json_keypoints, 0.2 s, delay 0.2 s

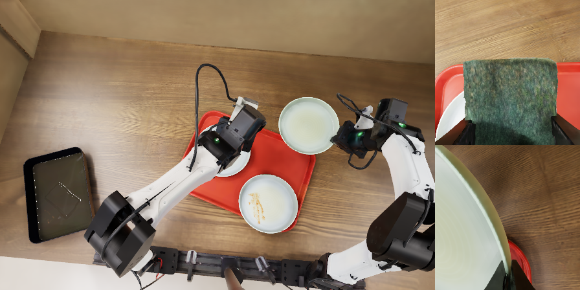R 390 -287 102, 28 30 -91, -37 -84 -39, 3. L 380 7 166, 61 -16 -78, -26 -97 -1, 45. Camera 74 51 924, 31 2 -95, 9 -100 1
{"right": {"points": [356.8, -323.5, 211.7, 394.7, -277.2, 107.0, 386.1, -296.8, 97.9]}, "left": {"points": [307.3, 26.3, 259.4, 371.5, -23.7, 165.4, 388.3, 38.7, 166.0]}}

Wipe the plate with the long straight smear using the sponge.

{"right": {"points": [395.1, -381.2, 196.7, 432.5, -335.7, 91.7, 422.1, -350.7, 83.4]}, "left": {"points": [307.3, 26.1, 259.4, 372.9, -18.8, 165.4, 387.0, 33.8, 165.9]}}
